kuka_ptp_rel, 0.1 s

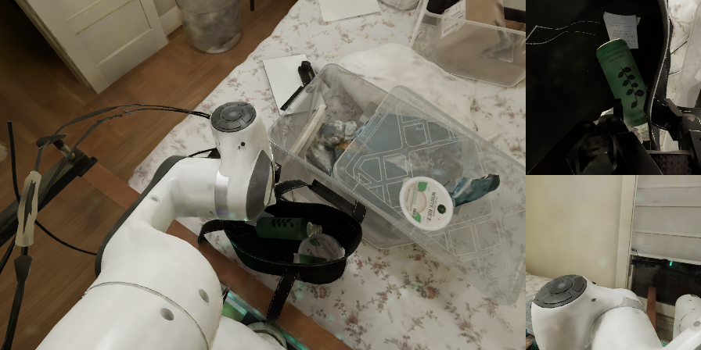R joints 3 -31 36 -159 12 130 118, 297 191 267, 6 -13 -99, 100 0 6, 42. Camera 84 53 965, 35 24 -91, 57 -82 0

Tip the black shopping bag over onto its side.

PTP_REL {A1 0.12, A2 0.05, A3 -0.15, A4 -0.01, A5 -0.15, A6 0.03, A7 0.06}
GRIP(40.9)
